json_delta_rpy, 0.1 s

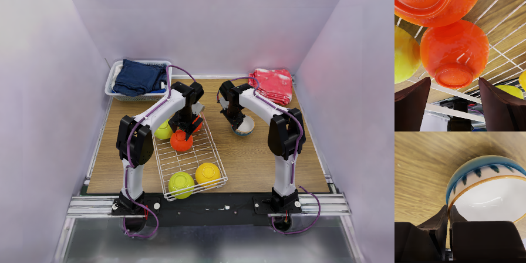R 358 -150 63, 10 -3 -99, 51 -86 8, 4. L 296 109 114, -1 1 -100, -57 -82 0, 68. Camera -112 45 855, 49 -1 -87, -1 -100 0

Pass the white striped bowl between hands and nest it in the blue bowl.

{"right": {"grip": 0.00}}
